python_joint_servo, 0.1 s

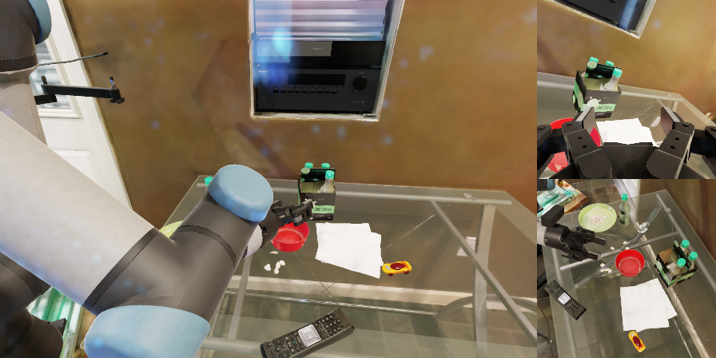R joints -218 -77 116 -10 25 131, 571 6 210, 85 48 -20, 52 -76 38, 72. Camera 342 -405 549, 33 80 -50, 92 -39 -1
arm.servo_j([-3.809, -1.343, 2.017, -0.168, 0.438, 2.280])
arm.gripper.move(0.072)

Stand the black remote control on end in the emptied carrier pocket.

arm.servo_j([-3.924, -1.315, 2.039, 0.041, 0.675, 2.295])
